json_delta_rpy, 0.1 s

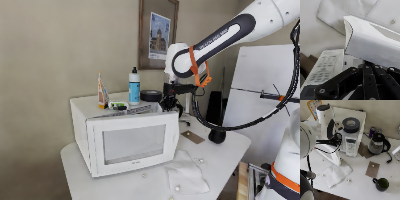R 490 -5 290, 8 -3 -100, 22 98 -1, 0. Camera 193 550 544, 57 -77 -28, -79 -61 4

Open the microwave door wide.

{"arm": {"position": {"x": -10.2, "y": 10.6, "z": 0.2}, "rotation": {"roll": 0.1, "pitch": 0.2, "yaw": -0.1}}}
